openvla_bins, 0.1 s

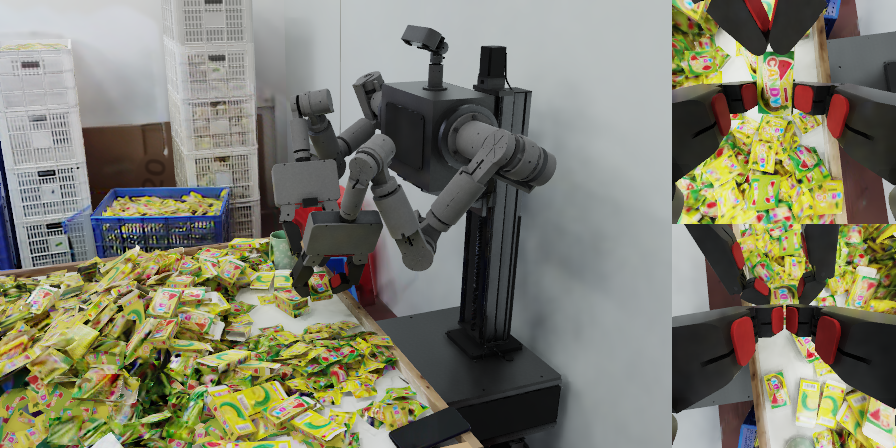R -54 115 1843, 12 99 -12, -98 10 -17, 5. L -30 174 1818, -20 67 72, 97 1 25, 28. Camera 883, 0 -94 -34

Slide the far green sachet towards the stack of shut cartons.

128 128 128 128 128 128 24 128 128 128 128 128 128 42
